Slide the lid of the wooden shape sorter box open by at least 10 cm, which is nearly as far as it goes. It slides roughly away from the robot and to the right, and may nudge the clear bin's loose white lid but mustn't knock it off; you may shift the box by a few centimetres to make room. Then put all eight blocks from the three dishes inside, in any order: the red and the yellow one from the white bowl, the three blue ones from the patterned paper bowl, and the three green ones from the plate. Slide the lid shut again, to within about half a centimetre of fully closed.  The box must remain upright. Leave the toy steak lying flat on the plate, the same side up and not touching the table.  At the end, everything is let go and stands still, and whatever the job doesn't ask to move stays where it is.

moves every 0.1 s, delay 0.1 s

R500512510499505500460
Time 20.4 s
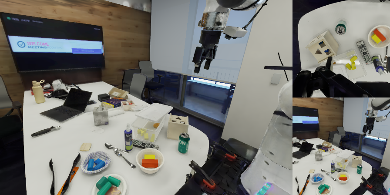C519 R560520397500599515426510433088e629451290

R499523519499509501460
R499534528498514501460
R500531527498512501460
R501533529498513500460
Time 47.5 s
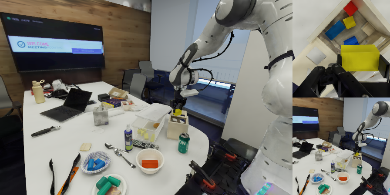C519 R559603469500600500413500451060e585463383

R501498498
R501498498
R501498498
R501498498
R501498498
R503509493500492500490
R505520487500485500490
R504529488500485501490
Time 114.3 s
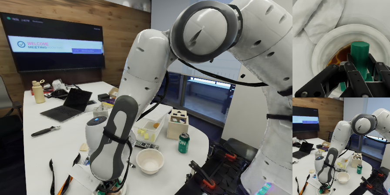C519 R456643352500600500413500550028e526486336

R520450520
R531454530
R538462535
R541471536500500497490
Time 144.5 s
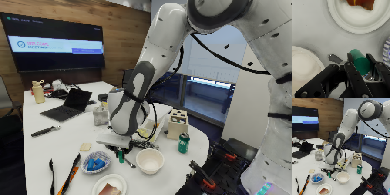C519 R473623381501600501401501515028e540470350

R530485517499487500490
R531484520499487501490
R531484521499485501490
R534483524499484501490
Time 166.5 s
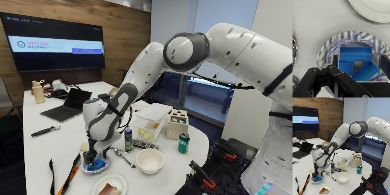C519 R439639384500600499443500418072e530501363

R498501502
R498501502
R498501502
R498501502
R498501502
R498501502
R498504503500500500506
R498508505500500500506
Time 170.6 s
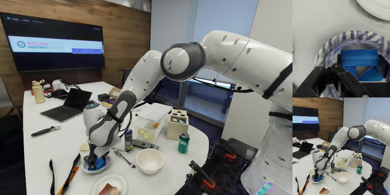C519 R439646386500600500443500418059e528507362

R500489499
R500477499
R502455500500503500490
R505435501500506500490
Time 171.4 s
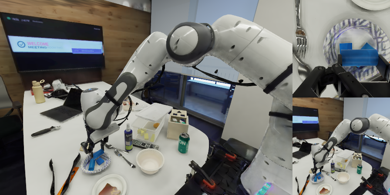C519 R440620391500600501433500426059e534489362

R549451515499509499490
R554456517499509499490
R560454523499511500490
R560457525500511500490
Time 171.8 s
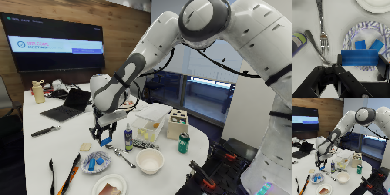C519 R450610397501600500427500432059e541477363

R558462524500510500490
R554467520500509501490
R541477510500506501490
R539480511501505501490
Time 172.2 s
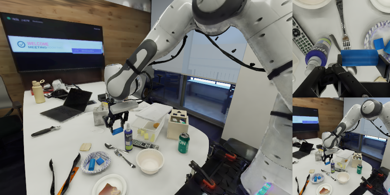C519 R465600406502600499420501440059e550467364

R539482513501505502490
R542481518501506502490
R534484514501505502490
R536484516501505503490
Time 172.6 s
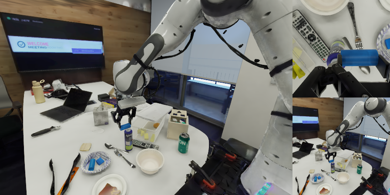C519 R474597411503600499416502446059e555462364

R537485517501505503490
R541485520501505503490
R534487516501503503490
R535487517501503503490
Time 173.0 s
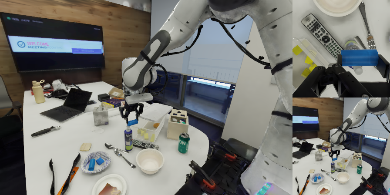C519 R484594418503600499412502453059e560459364

R537488518501503503490
R541488521502504503490
R533490516502503503490
R534490517502503503490
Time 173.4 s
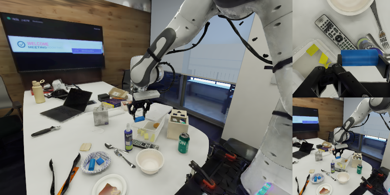C519 R494593425503600498409502459059e565456364

R536491517502503503490
R540491521502504503490
R533492516502503503490
R534493517501503503490
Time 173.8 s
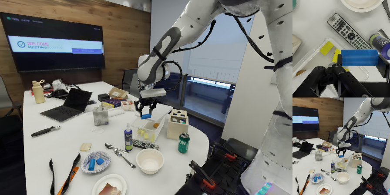C519 R503592431502600499407502464059e568455365

R535494518501504503490
R540495521502504502490
R532495517502503502490
R533496517502503502490
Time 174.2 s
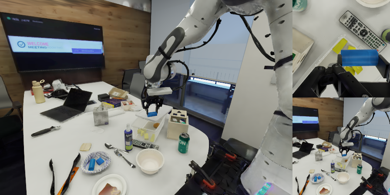C519 R513591437503600498404502470059e571454366

R534497518502503503490
R539498521502504503490
R532497517502503503490
R533498518502503502490
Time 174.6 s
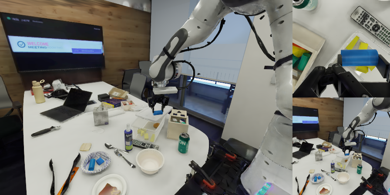C519 R522592443502600498403501477059e574454368

R534499519502503502490
R537501522502504502490
R530501517502503502490
R531504519502503502490
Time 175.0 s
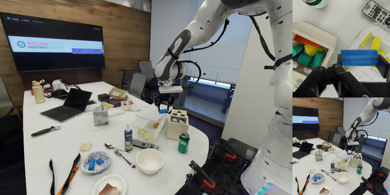C519 R532592449502600498401502483059e577454369

R532507521503503502490
R535510525503504502490
R528509521502503502490
R529512522502503502490
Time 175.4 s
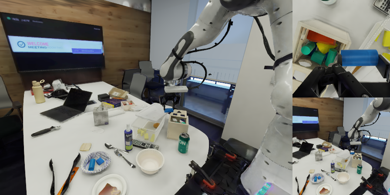C519 R542593455502600498401502490059e579454372

R529513525502504502490
R531515528502504502490
R525513526502503502490
R522514524502502502490
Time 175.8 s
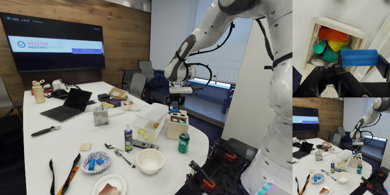C519 R552597461502600497400501497059e581457375

R518513522503501502490
R516513520503501502490
R514512518503501501490
R512510516
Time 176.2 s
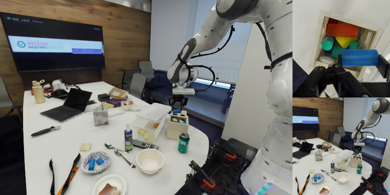C519 R557599464501600498400501500059e582459378

R510509514
R508508513502499502490
R508507513
R508507513502499502490
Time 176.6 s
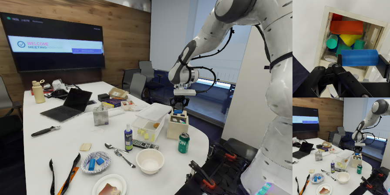C519 R560601466501600498400501502059e582460380

R508507513502500501490
R506506511
R504505509502499501490
R502504507502498502490
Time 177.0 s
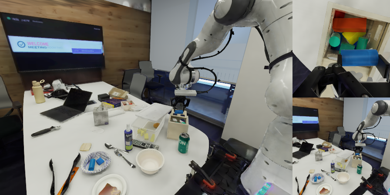C519 R561602468501600498400501503059e582461381

R501503506502498502490
R502502506502498501490
R501502506502498501490
R501502505502498501490
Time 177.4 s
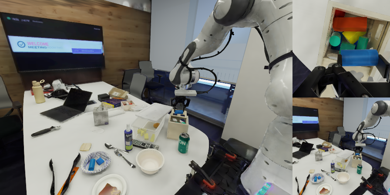C519 R562602468501600498400501503059e583462381

R500502503
R499501501
hold
hold
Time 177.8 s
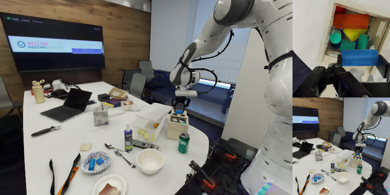C519 R562603469500600500400500502059e583462382

hold
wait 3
R497510490500505500490
R492520480500510500490
R489528472500515500490
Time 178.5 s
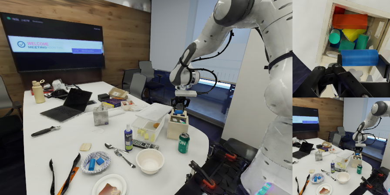C519 R561604468500600500400500504059e582462382

R490523475500512500490
R492524483500508499490
R495522492500505499490
R497520496500504499490
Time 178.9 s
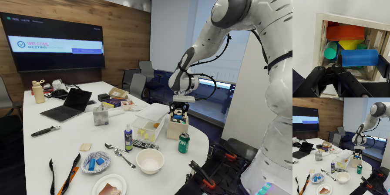C519 R559612463500600499401500511059e581464383

R497520498500504500490
R496519499501503500490
R496517500
R496514500
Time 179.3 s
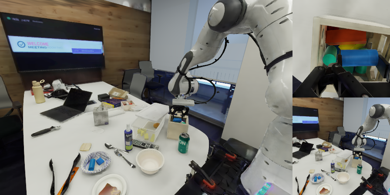C519 R559617462500600500401500512059e580467385

R496512500
R496511500
R496511500
R496511500
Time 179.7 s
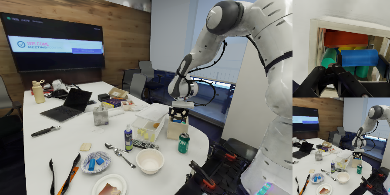C519 R559620462500600500401500512059e579469387

R497509501
R497506501
R497503501
R497502501
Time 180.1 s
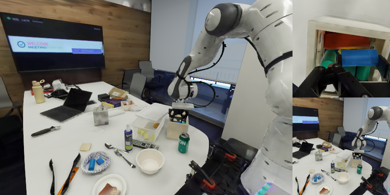C519 R558622461500600500401500512059e579470388

R497501501
R497501501
R497502501
R498502500
R498502500
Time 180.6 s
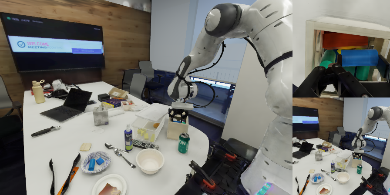C519 R558622462499600500401499514059e578470388

hold
hold
R503499501
R503499501
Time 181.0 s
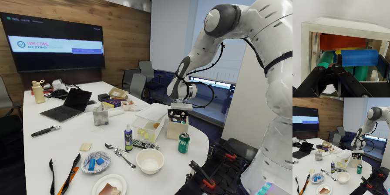C519 R557622462499600500401499514059e578470388

R503499501
hold
hold
hold
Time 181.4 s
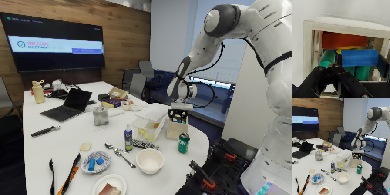C519 R558622462500600500401500515059e578470388

hold
R500499499499500500514
R500499499499500500507
R500499499499500500507
hold
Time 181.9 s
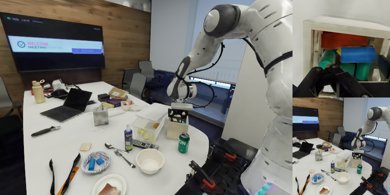C519 R558622462500600500401500515066e578470388

hold
hold
hold
hold
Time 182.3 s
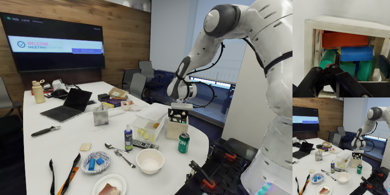C519 R558622462500600500401500515066e578470388

hold
hold
hold
hold
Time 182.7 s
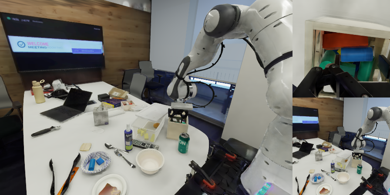C519 R558621462500600499401500515066e578469387

R500487500
R500474500
R491454494500499500500
R483439488501497500500
R473442480501496500500
R469452471501496499500
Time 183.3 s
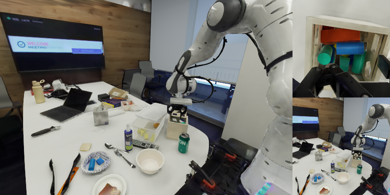C519 R552609462498600499401499512066e578464382

R470464467500497498500
R481478472
R482484474501498497500
R481487475501498497500
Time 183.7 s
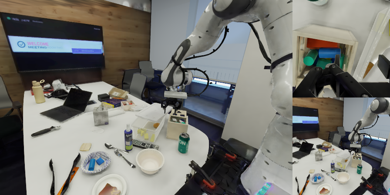C519 R539600454498600499400498509066e576458374

R477487473501497497500
R481488478501498498500
R479488477502498498500
R477489476502498498500
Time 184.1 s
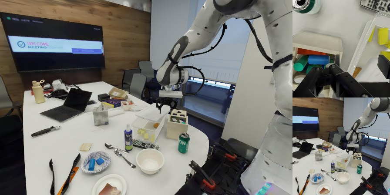C519 R530598448498600499400498506066e573456370

R472489473501497498500
R477491476501498498500
R476492476501498498500
R475493476502497498500
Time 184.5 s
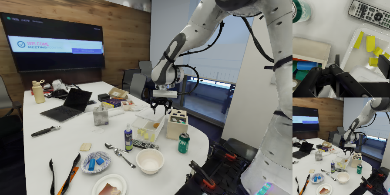C519 R521596442498600498400499504066e571455368

R471493475502497498500
R477494479502498498500
R475495479502498498500
R473495480501497498500
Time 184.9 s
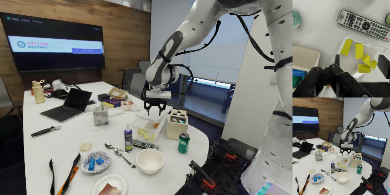C519 R511595435499600499400499501066e568455365

R469496478501497498500
R474496484502498498500
R472498484502498499500
R470500484502498499500
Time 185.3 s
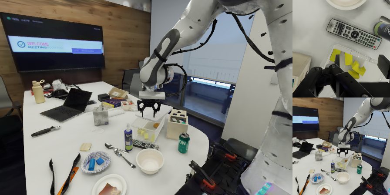C519 R502594428499600498400499498066e565455362

R466502482502497498500
R472503487502498498500
R469506487502497498500
R467508486502497498500
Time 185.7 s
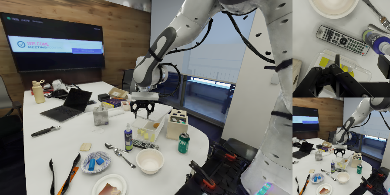C519 R492593421498600498400498496066e562455360

R463510485502497498500
R469509488502498498500
R468510488502498498500
R467511488502498498500
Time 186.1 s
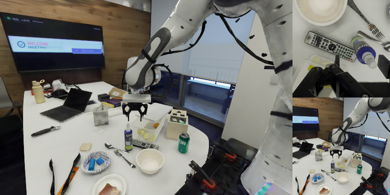C519 R481595414499600498400499492066e557458359

R462512486502497499500
R469511489
R467513489502498499500
R466514488502498498500
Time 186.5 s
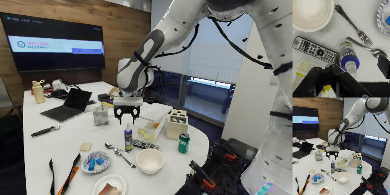C519 R471597408499600498401498489066e552461358

R462515486502498498500
R468514490502498498500
R466516489502498499500
R465518489502498499500
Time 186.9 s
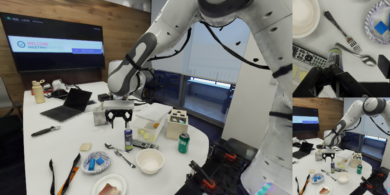C519 R461599402499600498401499487066e547466357

R461520487502497499500
R468518491502498499500
R467520491502498499500
R466523491502498499500
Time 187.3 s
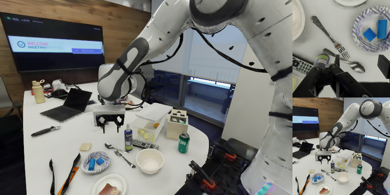C519 R452603397499600498401499484066e542471357

R462525489503498499500
R468522492503498499500
R468526491503498499500
R468529492502498499500
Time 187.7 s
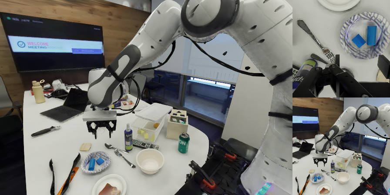C519 R442608391499600498402499481066e536479355

R465533492502498499500
R471529495502498499500
R473535497503498499500
R476541498503498499500
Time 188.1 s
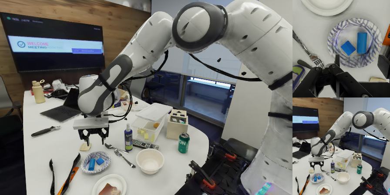C519 R435615387500600497402499479066e531487354

R477545499503498500500
R480540501503499500500
R485538504
R489534507
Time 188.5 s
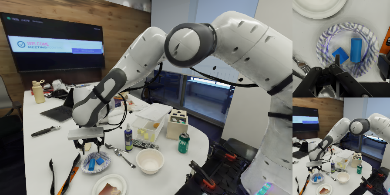C519 R431625384501600497403500476066e527497354

R492530509503500500500
R493527509
R494524509
R495520508
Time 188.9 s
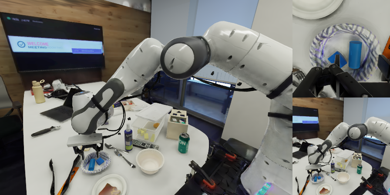C519 R429633384501600497403500476066e525504354

R495518508
R496516508
R496516508
R497516508503499501500
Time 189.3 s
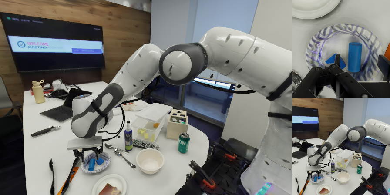C519 R429636384501600497403500476066e525507354

R497514508503499501500
R497511508503499501500
R497509508503499501500
R497507508
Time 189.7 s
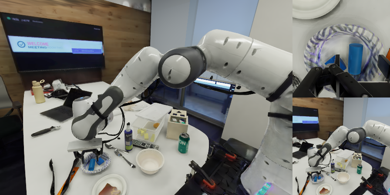C519 R429637384501600497403500476066e524509354

R498507507
R498507507
R498506506
R498505505
